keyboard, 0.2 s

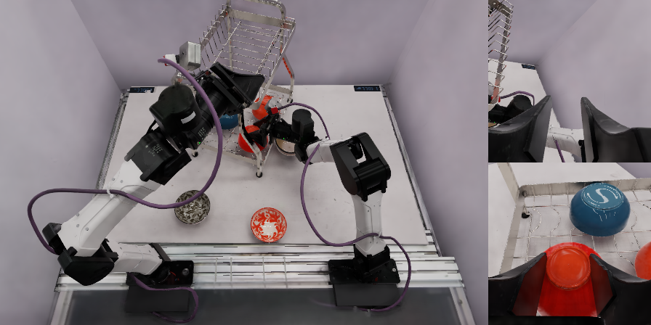R 8 845 640, -90 10 43, 43 1 90, 49. L 3 448 467, 52 -10 85, 56 -71 -43, 35. Camera 969, -2 86 51, 100 3 0

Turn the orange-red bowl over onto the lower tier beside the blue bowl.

R> x16
